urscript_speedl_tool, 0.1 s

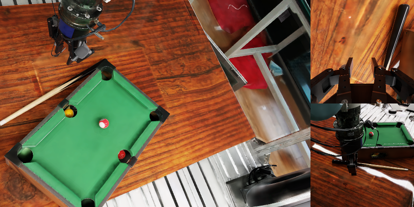R 38 716 462, -4 100 -5, 79 0 -62, 40. Camera 762, 35 83 42, 92 -39 0

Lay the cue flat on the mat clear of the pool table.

speedl(in_tool([0.148, 0.077, -0.029, 0.05, -0.25, 0.16]), a=5)
rq_move(138)
